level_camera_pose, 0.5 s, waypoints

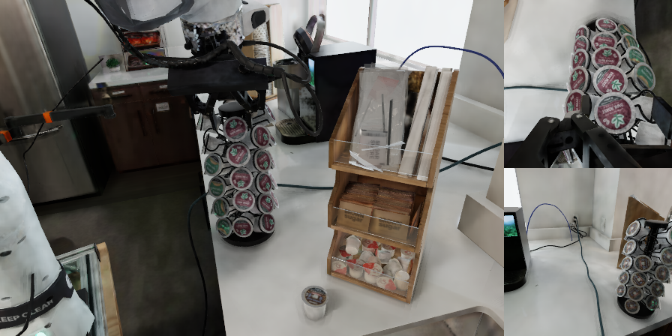R -56 227 585, 2 93 37, -100 0 6, 63. Camera 572, -4 48 87, 100 9 0
R486557396502593537400500506063

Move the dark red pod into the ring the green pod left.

R486563404503593536400500508063
